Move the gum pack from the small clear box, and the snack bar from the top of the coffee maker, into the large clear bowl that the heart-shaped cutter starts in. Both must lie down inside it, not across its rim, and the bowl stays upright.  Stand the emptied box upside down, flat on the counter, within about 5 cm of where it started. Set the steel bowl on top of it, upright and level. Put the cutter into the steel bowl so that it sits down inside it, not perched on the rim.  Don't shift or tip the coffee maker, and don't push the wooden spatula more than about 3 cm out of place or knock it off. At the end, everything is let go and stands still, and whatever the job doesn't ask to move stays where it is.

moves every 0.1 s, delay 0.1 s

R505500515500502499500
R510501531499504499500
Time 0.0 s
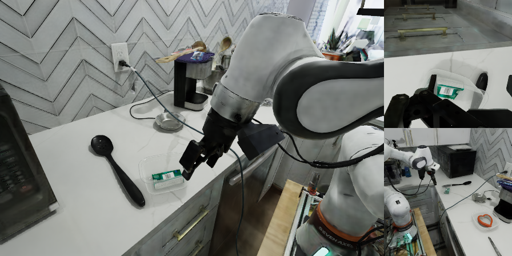C533 R507587335471596498433478429088e640499309

R520501558499509498500
R528501580499512496500
R534501592499516494500
R537501595498518493500
R536501594497520492460
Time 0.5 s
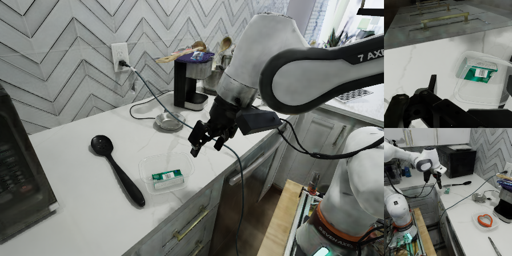C533 R514588358473596500423478441088e637498308

R534501593497521492460
R532500593496523491460
R530500594495524490463
R530500595495526490472
R529500596495526490481
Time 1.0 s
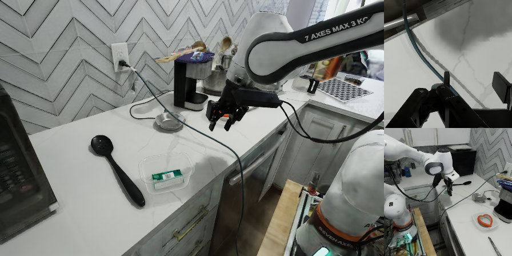C533 R528589392480598504408482466054e625494310

R529501597494526490490
R529502598494526489500
R529502599494525490500
R529502599494525490500
R529503600494523491500
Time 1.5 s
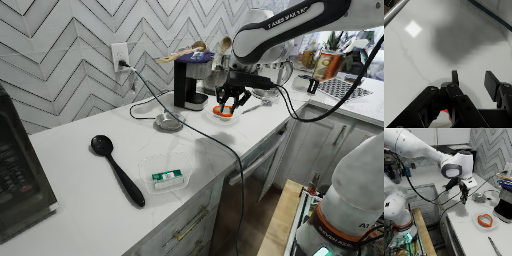C533 R540589426490599505401490498039e609489326

R530503600495521491500
R528504595495517492500
R526504589496514493500
R517503562497509494500
R509500538498506495500
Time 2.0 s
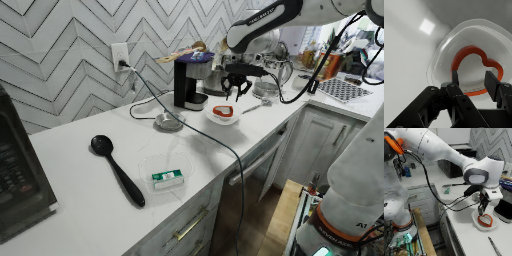C533 R551592459497600502402496521039e597491349

R503498517498503496500
R501494507498502497500
R503492503499501497500
R503493501
R503495501
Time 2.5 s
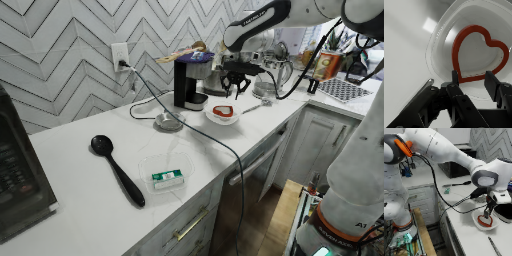C533 R552592465499600501403499524039e594493356

R501498500
hold
hold
hold
hold
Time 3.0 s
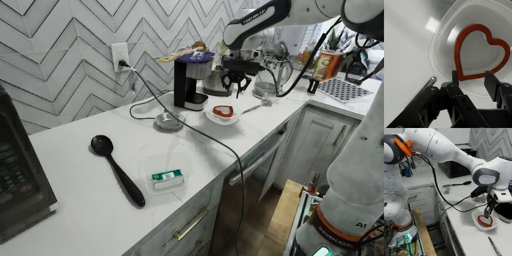C533 R552591465501600500403501525039e594493356

hold
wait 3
R504512497500497501500
R507525494500494501500
R508540493500492501500
R508551494501491501500
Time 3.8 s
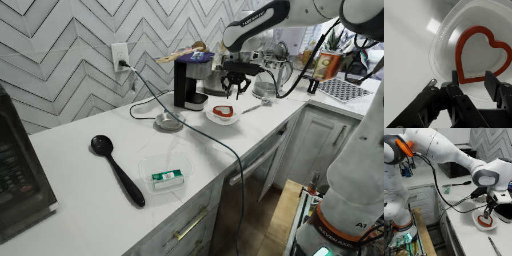C533 R552594465501600499403501523039e594494357

R507548496501493501500
R505542497501495502500
R504530499502497502500
R503521500502498502500
R502514500502498503500
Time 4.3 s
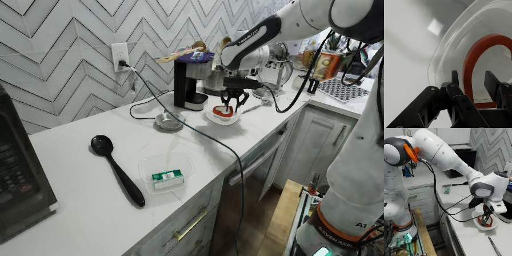C533 R554609463502600499402503517039e592495361

R502510500502498503500
R501506499502498503500
R501504499501498503500
R501503499501499503461
R501503499501499503461
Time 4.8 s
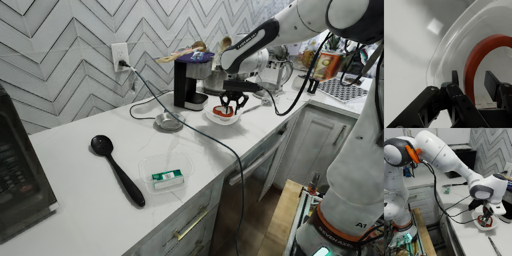C533 R554612464502600499401502517038e591496362

R501503499501499503464
R502503498501499502473
R502501498501500502482
R501500498500500501488
R501500497500500501488
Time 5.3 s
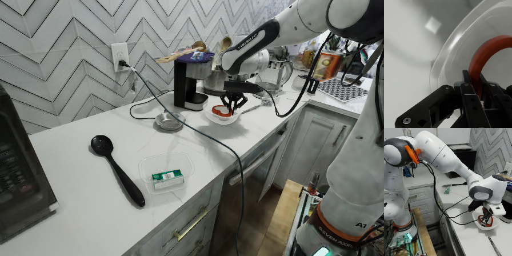C533 R554613464501600500401501516013e591496362

R501500497500500500488
R501500497
R501500497
R501500498
hold
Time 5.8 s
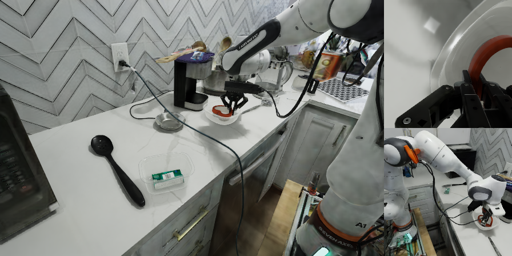C533 R554613464500600500401500516012e592496361

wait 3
R500484500
R500468500
R500439500500502500490
R500413501500503500490
R497401498500505499490
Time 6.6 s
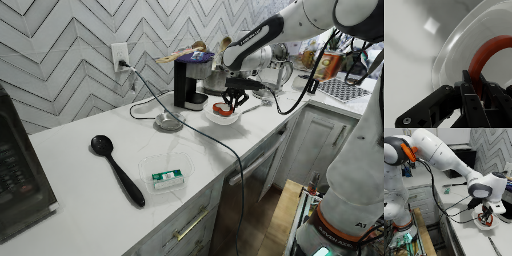C533 R554606463499600500401499516012e593494358

R493400493500507499490
R479431478500508498490
R466463465500509498490
R450501456500510497490
R439526452499511496490
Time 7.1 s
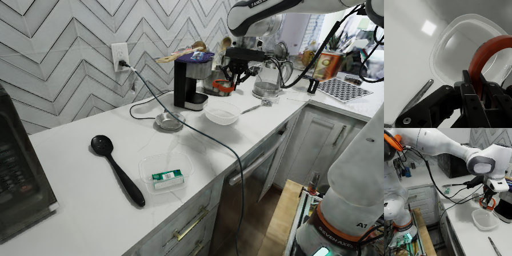C533 R547579456497600500403497523012e597491348

R430539462500511496490
R423542476501511497490
R418541495502511498490
R414540509502510498490
R418536519502509498490
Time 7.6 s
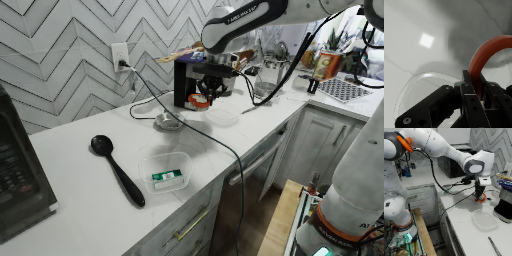C533 R521592440499600499406499534012e591492349

R422532523502507499490
R439525515501505499490
R454519505501504499490
R465511497502503499490
R471505491502502499490
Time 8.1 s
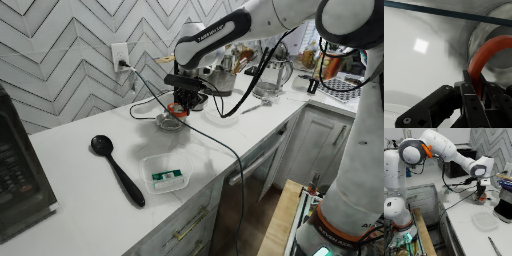C533 R499604440500600498408500539012e579499359

R474501490
R476499491
R483499497
R488499502502502499490
R491499507502502499490
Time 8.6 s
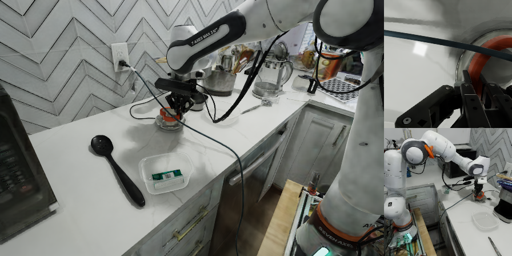C533 R492606434500600498408501539012e577499359

R493498508
R493498508
R493498508
R493499507
R494500505
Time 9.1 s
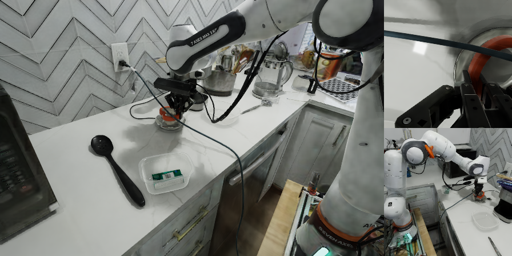C533 R492605435500600499409500540012e576500359

R496501502
hold
hold
R502499499
R502498498
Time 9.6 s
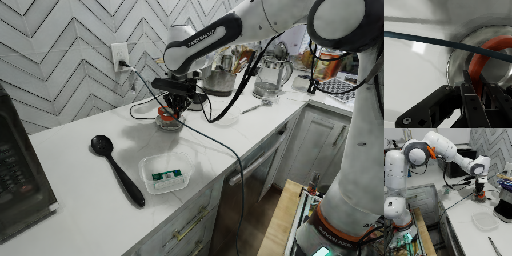C533 R490606436500600500409500541012e575501360

R502498498
R502498498
R502499498
R502499499
R502499499
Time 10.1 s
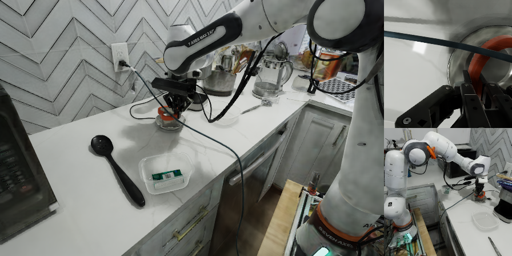C533 R490605436501600500409501541012e575501360

R501499499
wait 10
R499503499498498500490
R497505500496496500490
R496508500497496501490
R495510502497497501490
R494512502497498502490
R494515502498499502490
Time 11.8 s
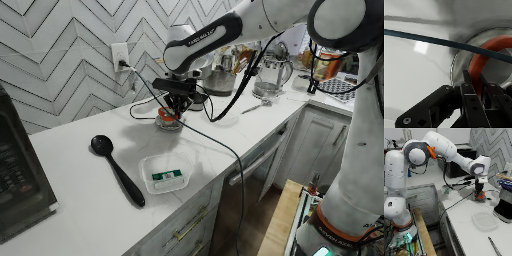C533 R491606435502600499408502539012e575501360

R493516503
R493516503
R492515504
R492514504499500503490
R492512504499500503490
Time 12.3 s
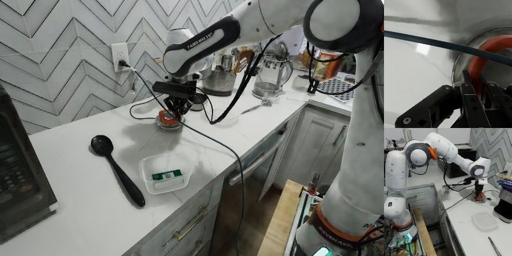C533 R491609435503600497408504538012e574502361

R492510504499500503490
R492509504499500503490
R492509504499500503490
R492509504499500503520
R492509504499500503520
R492505504499499503525
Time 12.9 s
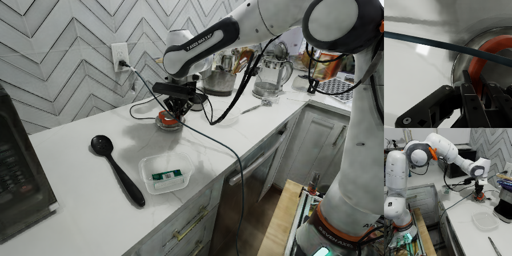C533 R491610435503600497408504538013e574502362

R493499504499499502523
R494491503500499501514
R494485503500500501505
R495479503
R496475502
